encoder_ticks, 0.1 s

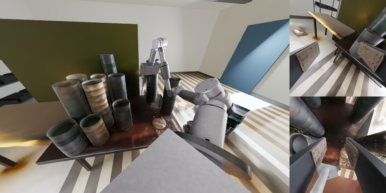R joints 146 -60 -64 -97 31 142 24, 572 -506 478, 36 -10 -93, -32 -95 -2, 36. L joints 132 127 -77 -136 1 28 -8, 437 431 262, 93 -2 -38, 10 -95 31, 78. Torso joints 260. Base. Head -40 32. Camera 62 -36 747, 64 -55 -54, -65 -76 1
3704,1371,1323,949,2404,3658,2321,36,3545,3489,1168,495,2055,2366,1956,78,260,0,0,2048,1593,2412

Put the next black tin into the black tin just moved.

3677,1433,1358,970,2434,3659,2308,36,3545,3489,1168,495,2055,2366,1956,78,260,0,0,2048,1593,2412
